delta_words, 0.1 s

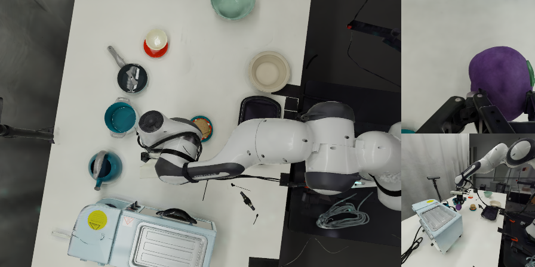R -116 1289 -26, 2 94 -35, -100 0 -6, 37. Camera 1378, 1 100 6, 100 -1 0

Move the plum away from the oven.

R right 2 up 2 away 2 tipaway 1 close 1
